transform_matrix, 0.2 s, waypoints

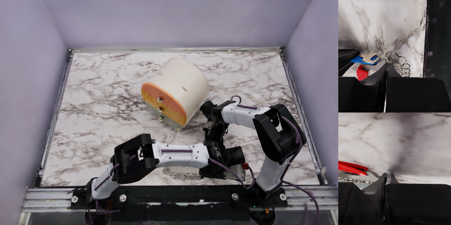R 162 -121 14, -27 21 -94, -17 -97 -17, 3. L 100 -106 28, 8 -20 -98, -98 15 -11, 3. Camera -164 38 965, 49 0 -87, -1 -100 0
right matrix: 0.948 -0.169 -0.271 0.162 -0.114 -0.971 0.209 -0.121 -0.299 -0.167 -0.940 0.014; gripper: 0.003
left matrix: -0.167 -0.983 0.076 0.100 -0.968 0.149 -0.201 -0.106 0.186 -0.107 -0.977 0.028; gripper: 0.003

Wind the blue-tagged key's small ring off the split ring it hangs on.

right matrix: 0.950 -0.159 -0.268 0.163 -0.108 -0.975 0.196 -0.118 -0.292 -0.157 -0.943 0.013; gripper: 0.000
left matrix: -0.176 -0.981 0.077 0.101 -0.963 0.155 -0.222 -0.109 0.205 -0.113 -0.972 0.030; gripper: 0.000
